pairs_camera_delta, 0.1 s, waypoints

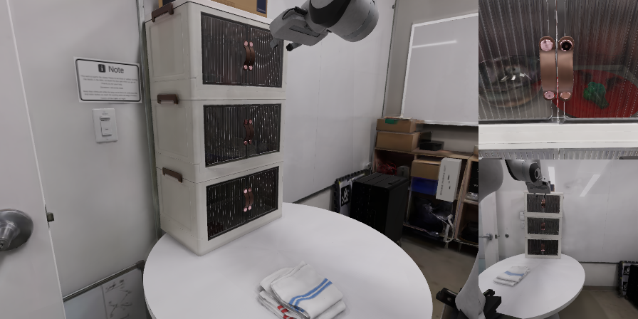R 133 -349 794, -59 34 73, 73 -15 66, 64. Camera 532, -1 -97 -23

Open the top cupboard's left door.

position x=-28 y=-1 z=+30 rotation rx=+2.5 ry=-0.6 rz=+2.0 grip=+2
